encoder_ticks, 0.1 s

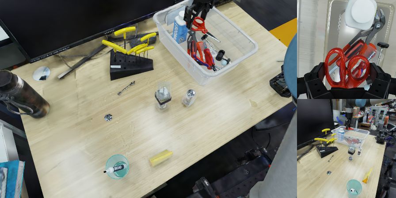R joints -211 -62 80 -108 -90 -30, 647 -229 184, 0 -1 -100, 0 -100 1, 69. Camera 292 305 715, 35 -29 -89, -64 -77 -1
-349,1342,2956,821,1022,1702,69

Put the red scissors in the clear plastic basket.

-379,1402,2960,756,1023,1763,29
